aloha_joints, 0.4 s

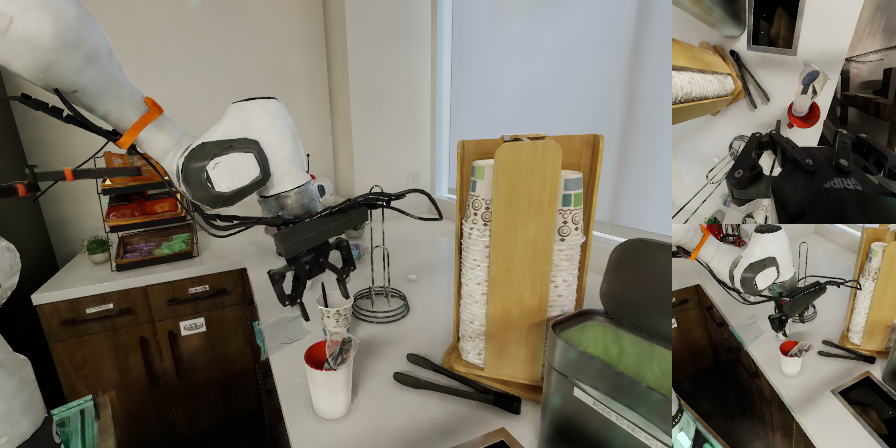R joints -8 -17 -3 -154 -7 151 -87, 448 -91 210, 22 -9 -97, -96 14 -23, 76. Camera 161 -549 503, 55 79 -27, 81 -58 -7
[-0.147, -0.293, -0.046, -2.686, -0.115, 2.631, -1.525, 0.85]

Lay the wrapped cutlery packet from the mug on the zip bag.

[-0.218, -0.339, -0.013, -2.730, -0.262, 2.639, -1.490, 0.85]
